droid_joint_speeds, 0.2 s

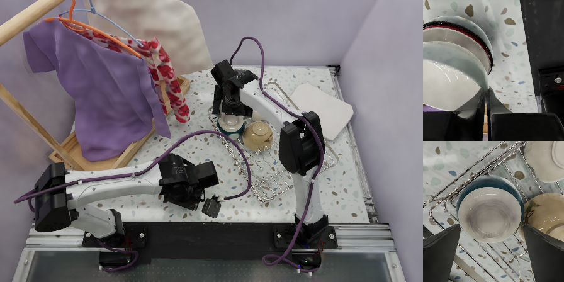R joints 32 122 108 -56 17 36, 411 -79 114, 43 -7 -90, -12 -99 2, 85. L joints -72 81 63 -67 -6 38, 104 106 126, 11 -3 -99, -94 33 -11, 5. Camera -164 0 952, 48 0 -87, 0 -100 0

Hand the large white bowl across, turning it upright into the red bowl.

[0.01, 0.00, -0.07, 0.07, 0.00, 0.01, 0.02, 0.00, 0.02, -0.14, 0.16, 0.00, 0.00, 1.00]
